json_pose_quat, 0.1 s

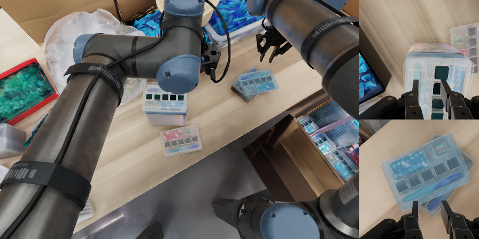R 528 -483 132, -23 12 -97, 48 88 0, 30. L 479 -101 201, 1 4 -100, -95 31 0, 30. Camera 165 0 760, 34 -11 -93, -33 -95 0
{"right": {"position": [0.528, -0.483, 0.132], "rotation": [0.126, -0.246, -0.961, -0.030], "gripper": 0.030}, "left": {"position": [0.479, -0.101, 0.201], "rotation": [0.018, -0.588, 0.808, 0.014], "gripper": 0.030}}

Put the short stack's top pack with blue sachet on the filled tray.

{"right": {"position": [0.512, -0.501, 0.133], "rotation": [0.114, -0.395, -0.910, -0.047]}, "left": {"position": [0.482, -0.171, 0.201], "rotation": [-0.012, -0.613, 0.790, -0.008]}}
